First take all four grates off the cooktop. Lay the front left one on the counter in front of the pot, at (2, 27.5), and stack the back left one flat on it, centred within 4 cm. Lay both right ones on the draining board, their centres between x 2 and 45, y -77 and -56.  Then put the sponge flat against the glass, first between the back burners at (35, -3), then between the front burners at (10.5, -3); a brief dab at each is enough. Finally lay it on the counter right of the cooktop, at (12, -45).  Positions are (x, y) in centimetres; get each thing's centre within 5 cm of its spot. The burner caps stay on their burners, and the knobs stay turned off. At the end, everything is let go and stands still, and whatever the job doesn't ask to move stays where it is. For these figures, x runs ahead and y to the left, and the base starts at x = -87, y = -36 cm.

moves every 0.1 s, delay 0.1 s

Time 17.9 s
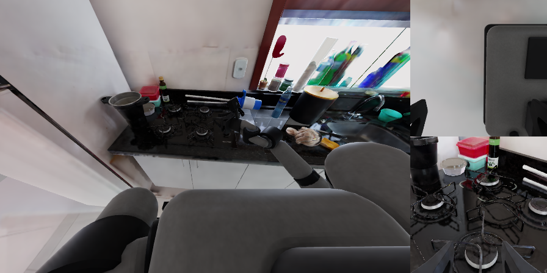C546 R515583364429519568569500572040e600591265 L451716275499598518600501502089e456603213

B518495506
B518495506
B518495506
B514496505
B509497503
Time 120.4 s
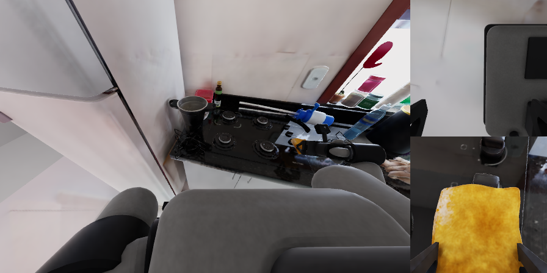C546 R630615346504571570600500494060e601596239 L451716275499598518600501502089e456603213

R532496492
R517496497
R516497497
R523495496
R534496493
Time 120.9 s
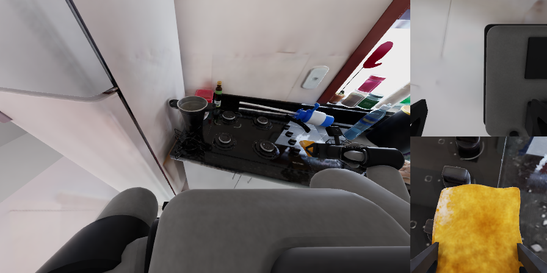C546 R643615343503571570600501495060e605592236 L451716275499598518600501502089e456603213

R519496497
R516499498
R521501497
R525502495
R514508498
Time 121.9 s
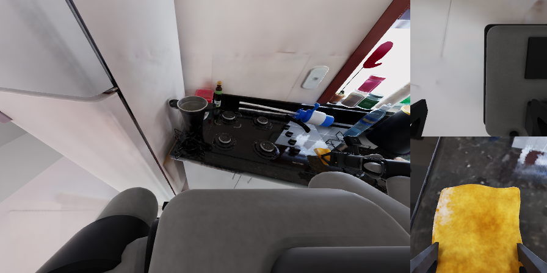C546 R663623337504571570600500494060e609587234 L450716275499598518600501502089e456603213

R497505505
R498504505
R498500505
R497502505
R497502505
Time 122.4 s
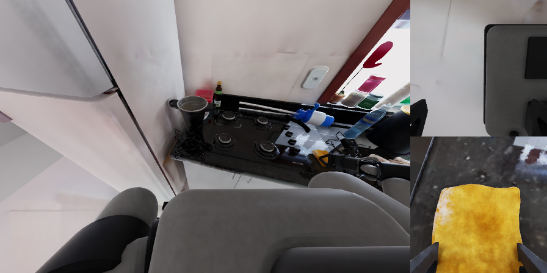C546 R663627337503572570600500495060e609588234 L450716275499598518600501502089e456603213

R497504505
R497500505
R497498505501499500523
R497495505501499500523
R497495505501499500517
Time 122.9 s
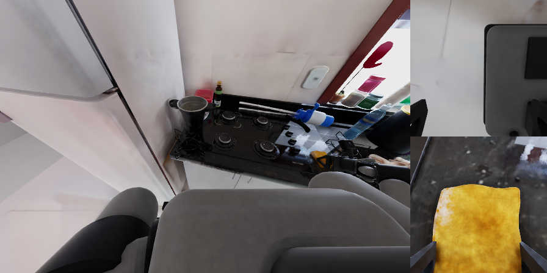C546 R663629337503572569600500496072e608588234 L450716275499598518600501502089e456603213

R497496505
R497496506
R498496505
R499496503
R499498501
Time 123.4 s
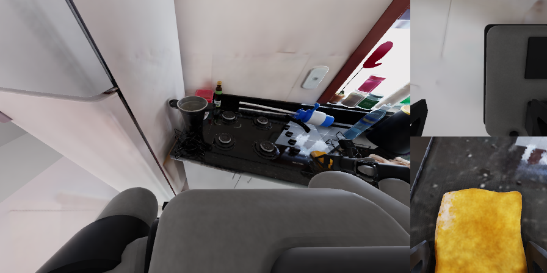C546 R662629338503572570600500496081e609588235 L450716275499598518600501502089e456603213

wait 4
R499490499
R500482497
R500468489
R497463481
R496466477
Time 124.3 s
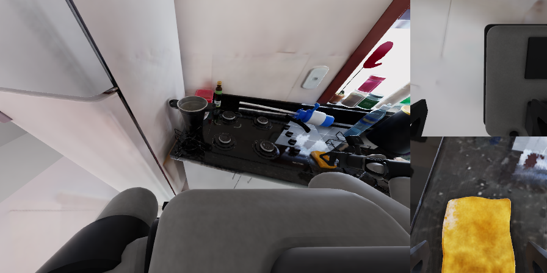C546 R663619335504571571600500495081e609587233 L450716275499598518600501502089e456603213

R495473477
R494484481
R496490487
R496496494
R496500498
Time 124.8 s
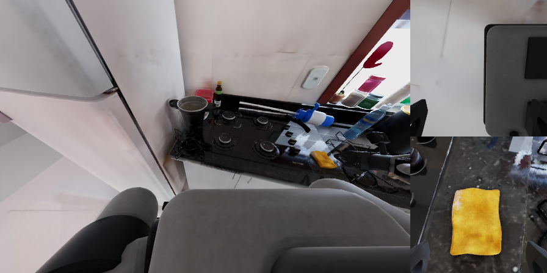C546 R663607327504571571600499495081e608585227 L450716275499598518600501502089e456603213

R497500500
R497500500
R498500500
R497500500
hold
hold
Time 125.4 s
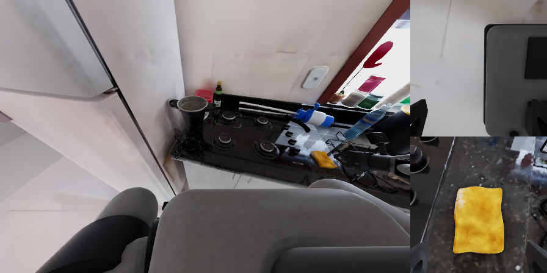C546 R662608327503571570600500496081e608585227 L450716275499598518600501502089e456603213

hold
hold
hold
hold
hold
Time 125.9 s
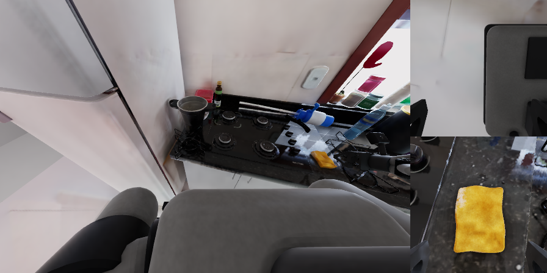C546 R662608326503571570600500496081e608585227 L450716275499598518600501502089e456603213

hold
hold
hold
hold
hold
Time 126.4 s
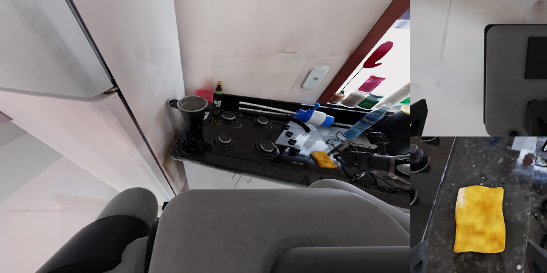C546 R662608326503571570600500496081e608585227 L450716275499598518600501502089e456603213

hold
hold
hold
hold
hold
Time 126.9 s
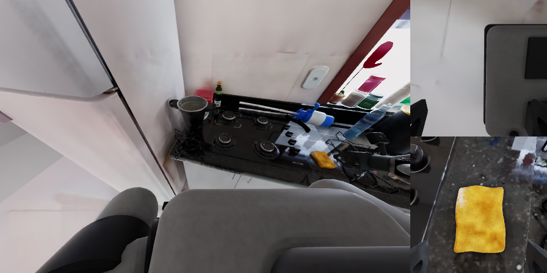C546 R662608326503571570600500496081e608585227 L450716275499598518600501502089e456603213

done
